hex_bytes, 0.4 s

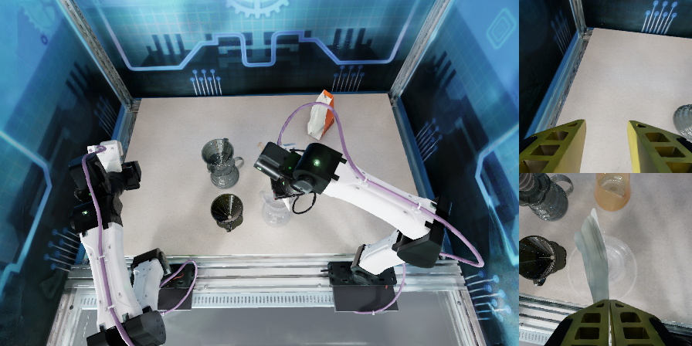R 56 682 344, -10 92 39, 98 3 19, 0. L -389 672 402, -15 57 81, 98 0 18, 35. Camera 941, -2 87 49, 100 2 0

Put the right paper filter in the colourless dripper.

7E280A8637FE7F7803FFF8008008008008008009CF
